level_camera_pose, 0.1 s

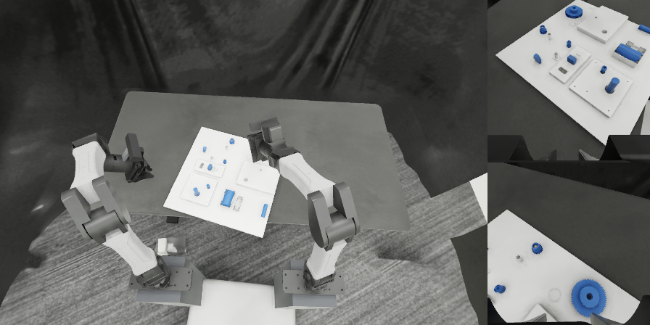R 72 872 532, -28 67 69, 93 2 36, 52. L -326 855 432, 71 65 28, 37 -1 -93, 26. Camera 961, 1 87 49, 100 -1 0
R518718383472567569593502536052 L418714358571565528537499407026

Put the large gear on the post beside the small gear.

R521724388476565572595501531052 L419714358571565528537499407025
